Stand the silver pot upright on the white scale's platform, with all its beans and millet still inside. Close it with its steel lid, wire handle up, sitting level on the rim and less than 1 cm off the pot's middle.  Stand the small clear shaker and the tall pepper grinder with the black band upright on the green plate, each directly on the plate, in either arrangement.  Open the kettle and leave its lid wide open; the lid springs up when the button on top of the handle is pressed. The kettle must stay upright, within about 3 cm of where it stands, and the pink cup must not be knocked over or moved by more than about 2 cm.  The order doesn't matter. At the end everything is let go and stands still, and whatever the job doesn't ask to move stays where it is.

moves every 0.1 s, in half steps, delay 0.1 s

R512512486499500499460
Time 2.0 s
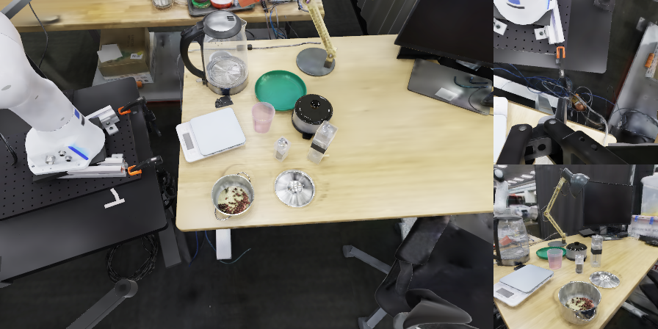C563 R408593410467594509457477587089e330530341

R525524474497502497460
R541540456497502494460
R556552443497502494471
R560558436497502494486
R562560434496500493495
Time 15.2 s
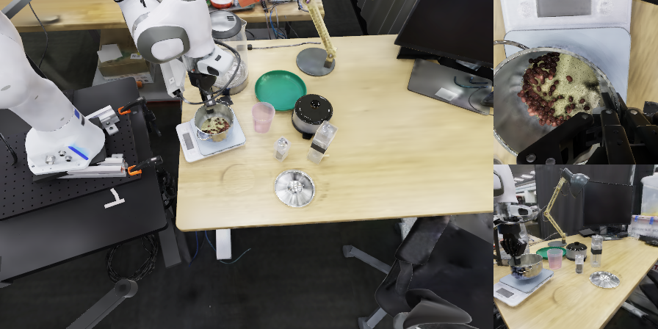C563 R469676386503599490468510594006e396522373

R510528510
R510524510
R510522510
R508520509
R508514506
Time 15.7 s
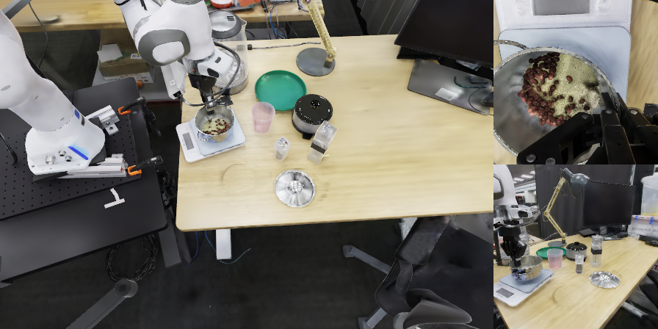C563 R469679387503599490468510594006e399523374

R508508503
R508502500
R504498499
R499498496
R496498496
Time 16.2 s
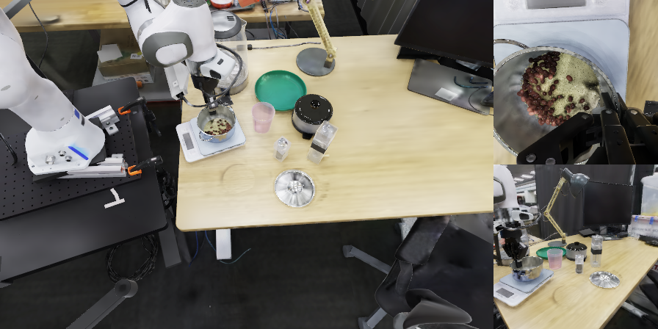C563 R471679387503600491469510594006e400524375

R497498497
R497498497
R496498498
R496498498
R496498498
R496498498
R496498498
R496498498
R496498498
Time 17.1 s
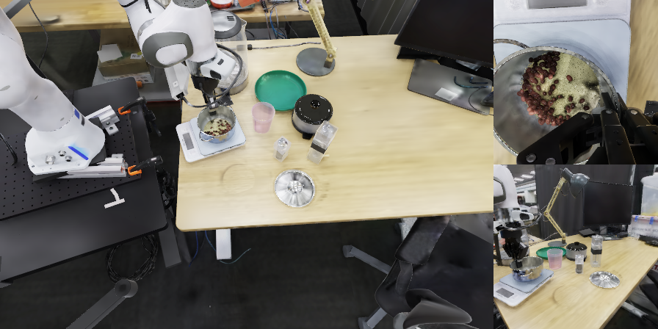C563 R471679387503600491468510594006e400524375

R496498498
R496498498
R496498498
R496498498
R496498498
R496498498500500500524
R496498498500500500524
R496498498500500500524
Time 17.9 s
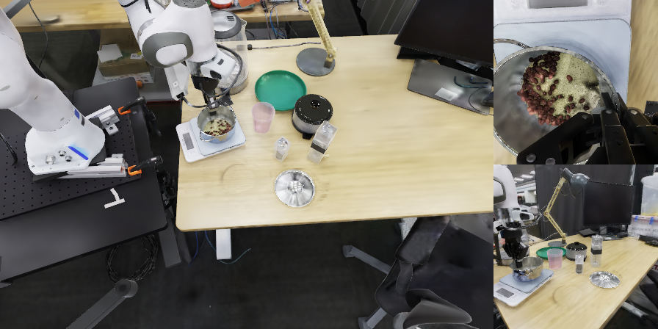C563 R470680387503600491468510594018e400524375

R497498500500500500512
R501496501
R501496501
R501496501
R501496501
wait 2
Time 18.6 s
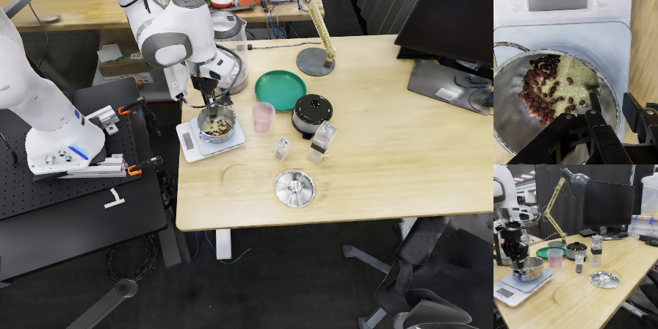C563 R470679387503600491468510594030e400524375

hold
R500478500
R500458500
R501430499
R503410497
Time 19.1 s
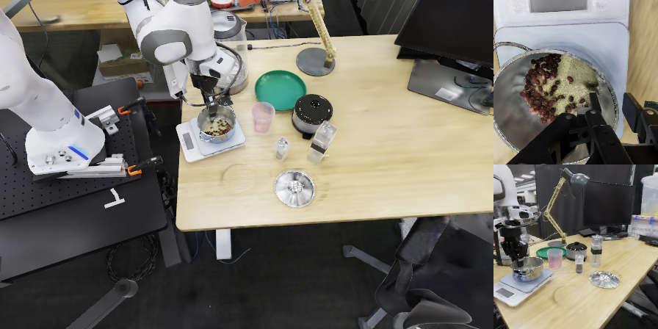C563 R470674387502600491469509595030e395522372

R516408485501498499500
R527412470
R544438451501498499500
R560460439
R575486431503500500500
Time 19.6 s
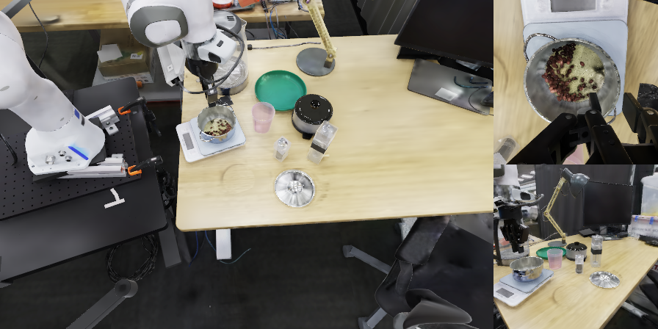C563 R473661382503600493468508594030e387519366

R580504431
R583518431
R587530430
R590538430
R593542430497502503500
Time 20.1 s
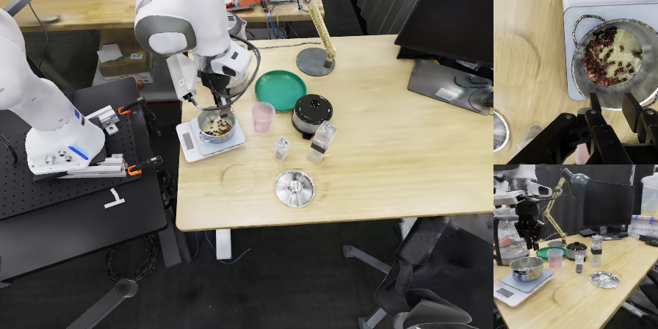C563 R483659369503600496468505594030e390520365

R595542428
R596542427
R596542424497500503500
R593542424
R593544424
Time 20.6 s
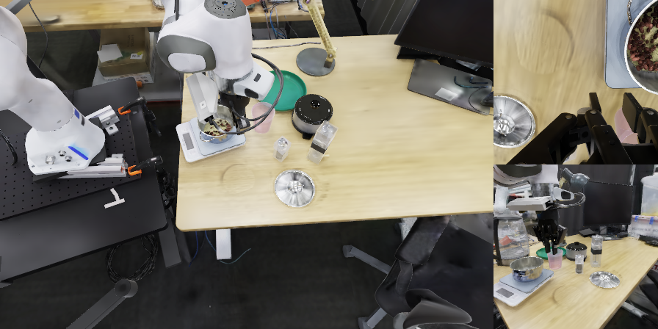C563 R495662357503600497468504595030e401524366

R592544426498500504500
R590544427
R592546428
R592548428
R592550431498500504500
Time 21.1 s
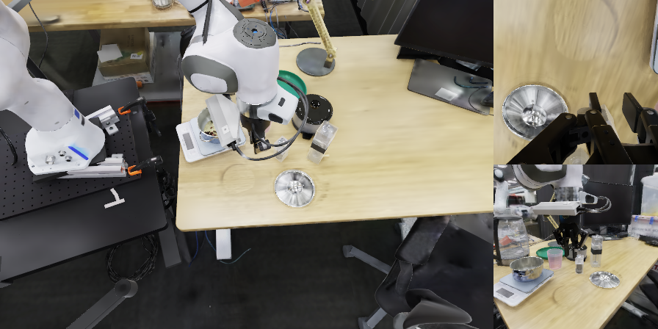C563 R507664343503600498468503595030e412529365

R594554434
R596556436501500504500
R600560440
R604564444
R604574453501500504500
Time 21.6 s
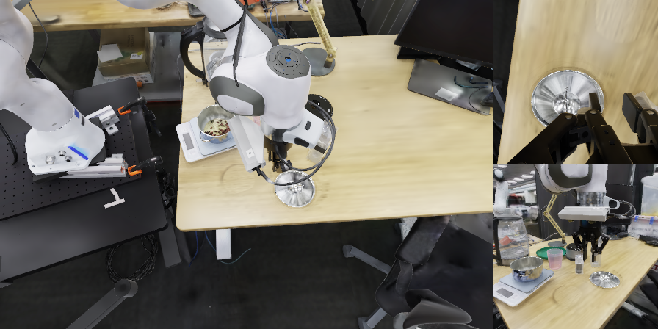C563 R520667332502600499468502595030e423538362

R598582461
R577578475
R560584482
R543582490
R534580496
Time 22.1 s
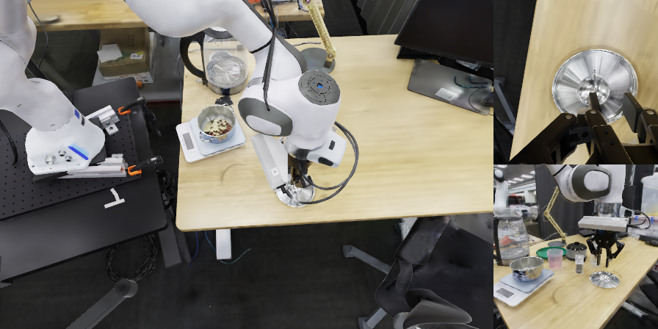C563 R530676327500600499468501595030e433548359

R528574495
R527564494
R524560494
R524558494
R523558495
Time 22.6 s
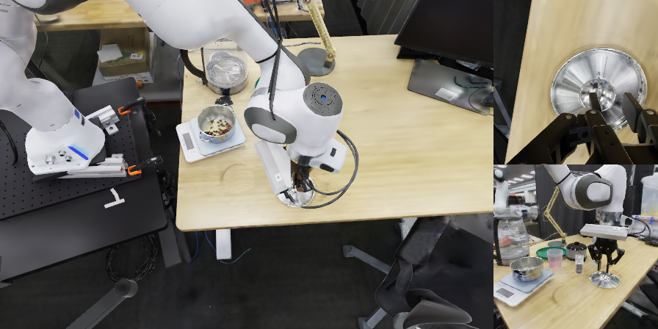C563 R531681327499600500468500595030e436552359

R523560495
R523562495
R523558495
R523552495
R521546494
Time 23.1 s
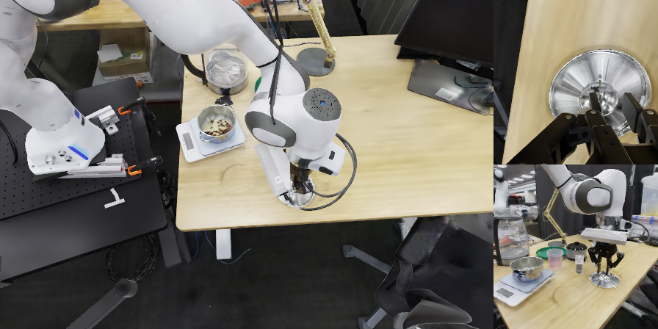C563 R531684327499600500468500595030e438554358

R521542494
R520540495
R517540495
R510534496
R504524499
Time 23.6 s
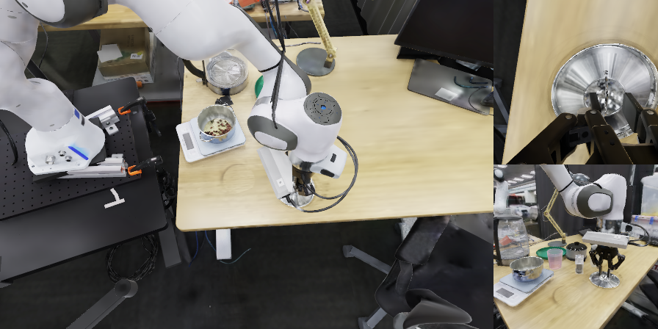C563 R533688326500600499468501595030e439556358

R501510499
hold
R500500500
hold
hold
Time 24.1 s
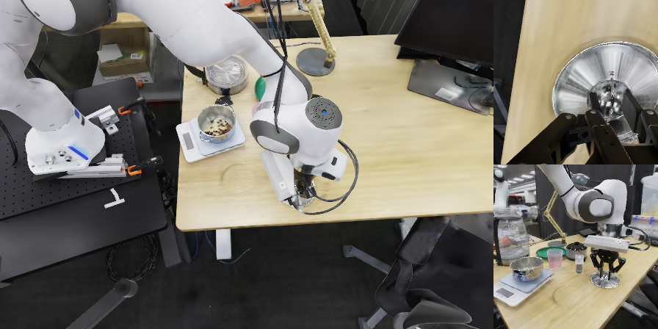C563 R535689326501600499468501595030e440558358

hold
R494500503
R494500503
R494500503
R491496503
R488494505503498503500
R488494505
R488494505
R488494505
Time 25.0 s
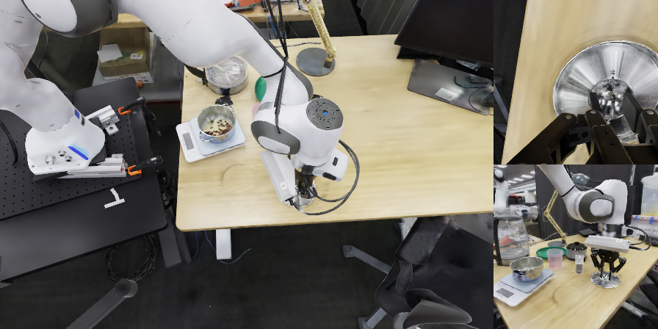C563 R535689326501600499467501594030e441559358

R488494505
R488494505
R490494504
R491494503
R494494503
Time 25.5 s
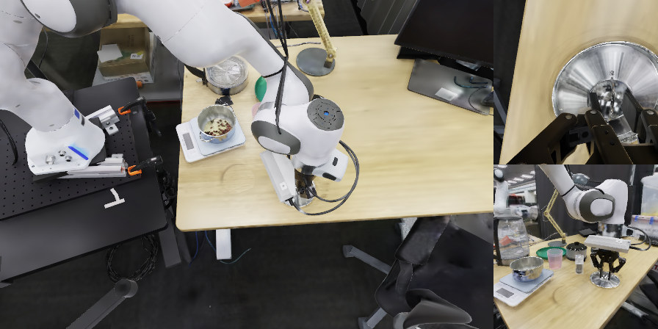C563 R534689326499600500467500594030e440559358

R496494501
R496494501
R497494500
R497494500
R499494499
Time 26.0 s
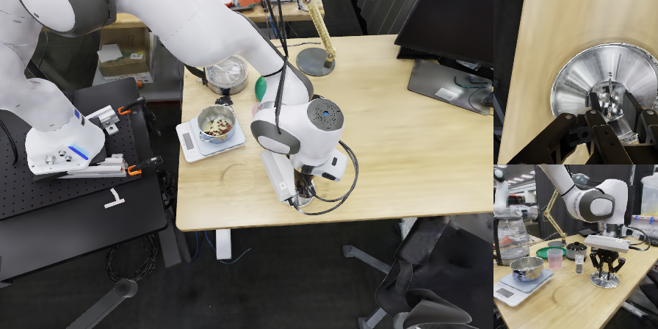C563 R533689326499600500467499594030e440558357

R501494499
R503496497
R503498497
R503502497
R503502497
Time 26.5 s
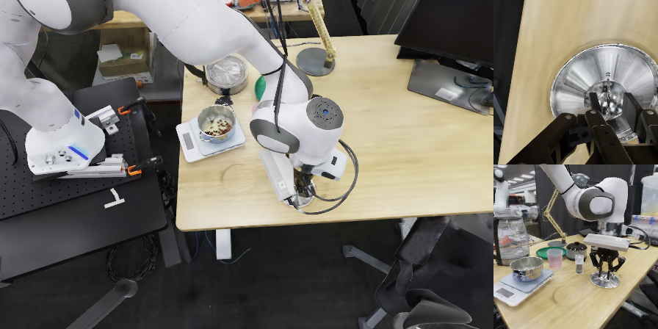C563 R533688326499600500467499594030e440557357

R503502497
R503502497
R503502497
R501502499
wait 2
R501502499500500500470
R501502499500500500470
R501502499500500500472
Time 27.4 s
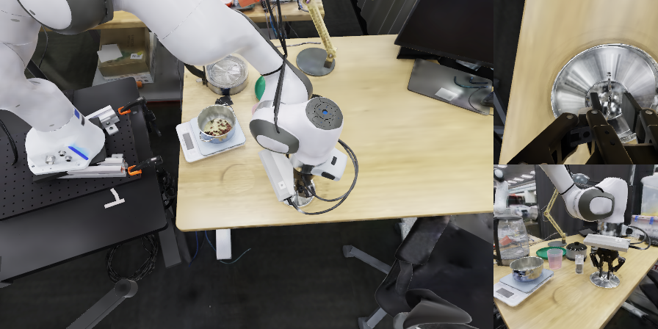C563 R533688326500600500467500594012e440557357

R501502499500500500488
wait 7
R503490500
R503480500
R503462500
R503442500
R501426501
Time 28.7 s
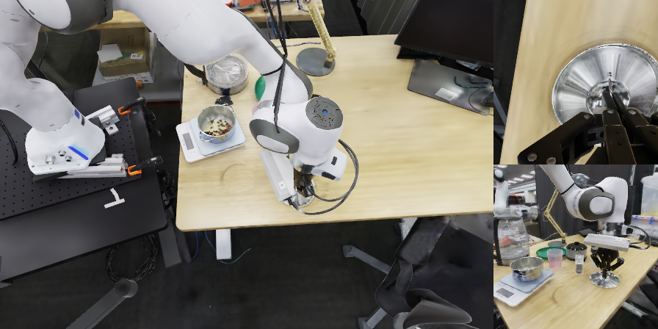C563 R534687326500600500467500594004e439556357

R496416501
R490432504
R487454504
R484474504497498506496
R483488502497498506496
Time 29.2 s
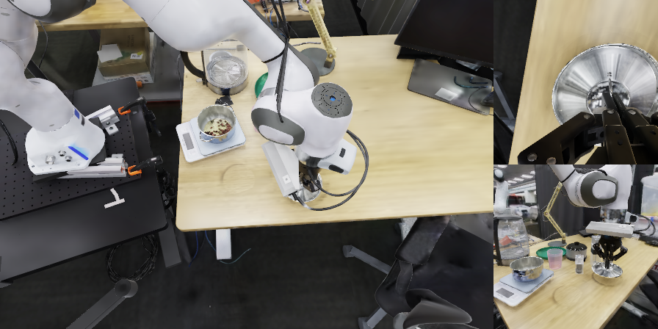C563 R536677326502600501467499594004e437552357

R482490501497498506496
R483490502497498506496
R484488501497498506496
R489488502
R493490501
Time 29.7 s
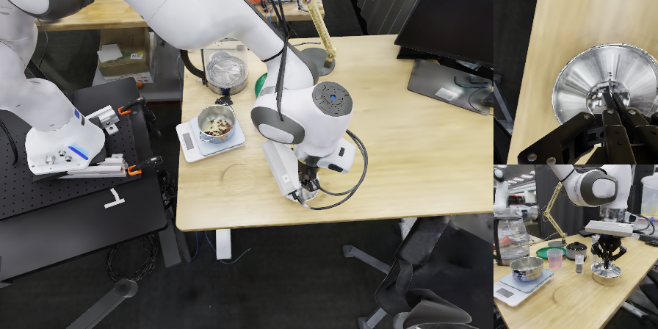C563 R534677326500600501466499594004e436552358

R497494500
hold
hold
hold
hold
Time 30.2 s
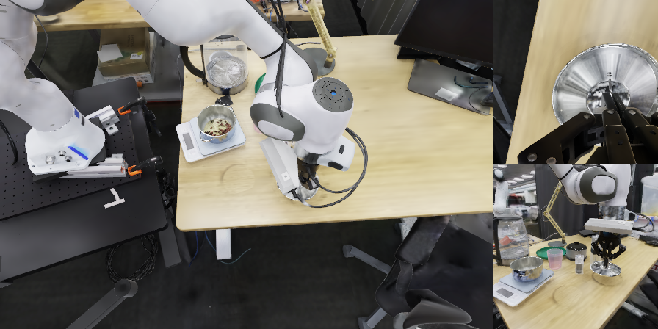C563 R533676326499600500466499594004e436551358

hold
hold
hold
hold
hold
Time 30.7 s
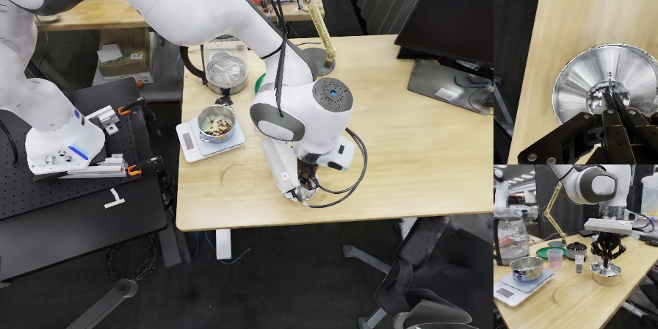C563 R533676326499600500466500594004e435550358

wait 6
R482494501499498499496
R462488500497496500496
R436478505497494500496
R415466508497492497496
R400454516497488497496
R390448520497486497496
R387446528497484497496
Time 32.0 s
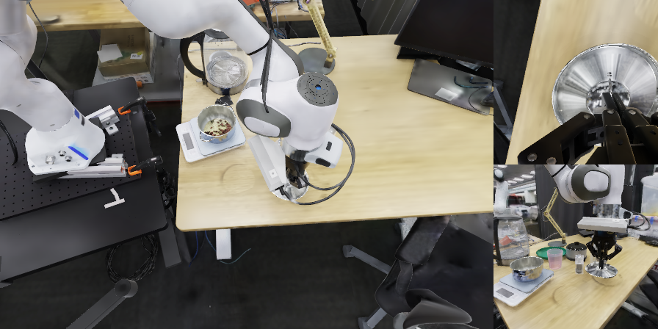C563 R523673327498600497464502593004e429543359

R390448534497484497496
R392452543497482497496
R398454549497482497496
R406456557497482497496
R413458562497484497496
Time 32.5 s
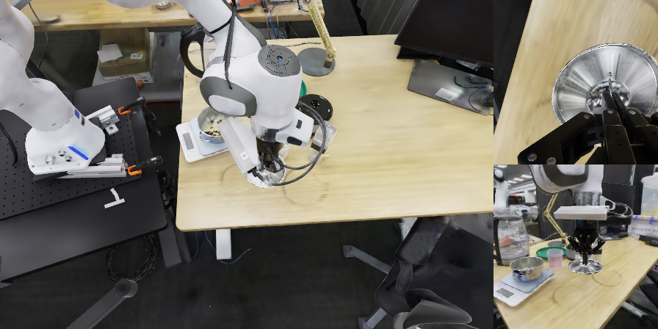C563 R507666334497600495455504589004e416532362

R421458571497488494496
R428460575497490494496
R431462578499490496496
R432464577499492496496
R434466575499492496496
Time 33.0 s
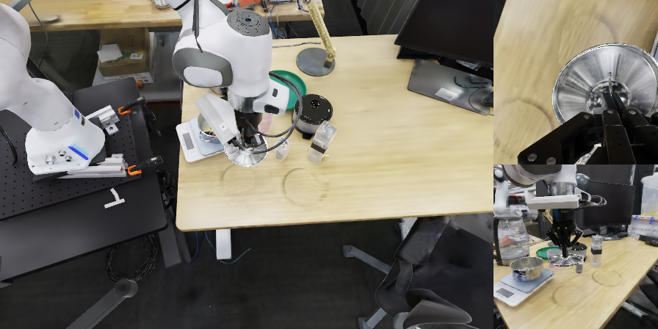C563 R495660349498600491448506585004e402524364

R432468577499492496496
R431472578500490494496
R429474579500488494496
R428480578500488494496
R426484577500488494496
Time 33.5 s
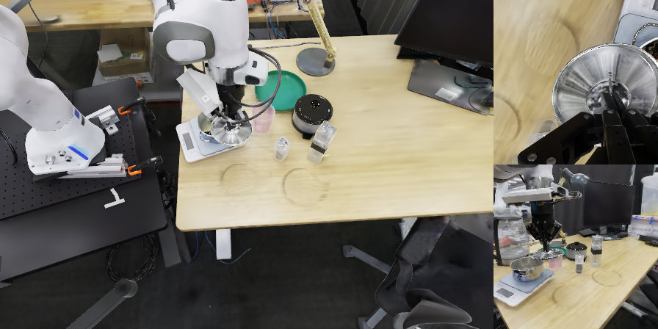C563 R485658361498599489443508582004e393521365

R444488555502492496496
R452502545502492496496
R460512537502492496496
R463520534500492494496
R471514527502494496496
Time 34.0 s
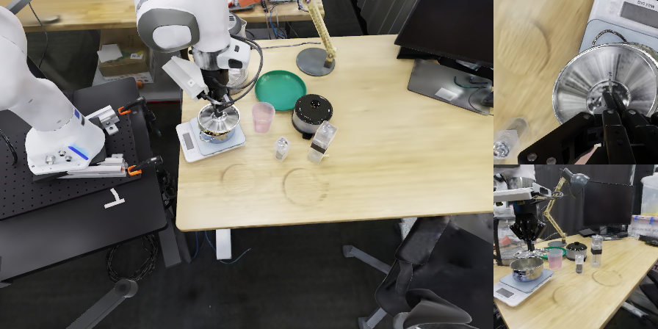C563 R476660371499599487438510578004e388519365

R479516519
R488518511
R496520507502498496496
R497522506
R498526504
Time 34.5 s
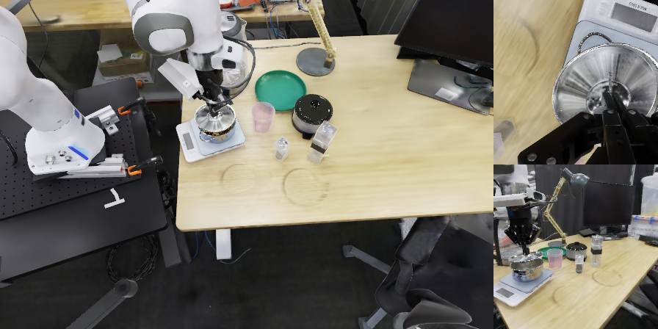C563 R474662372500599487437510577004e388519365

R500524506
R501524504
R501524504
R501524504
R501520504
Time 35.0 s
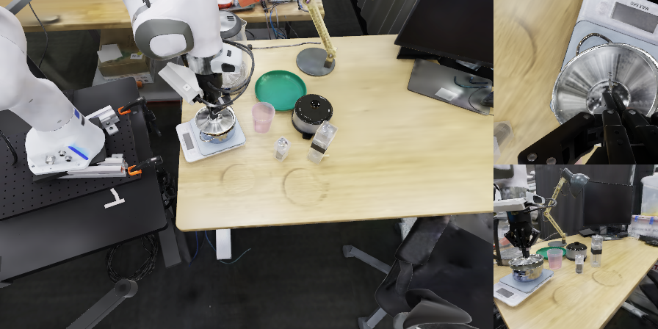C563 R474665372500599487436510577004e390520366

R501516504
R501510504
R503508506
R501506504
R500504503
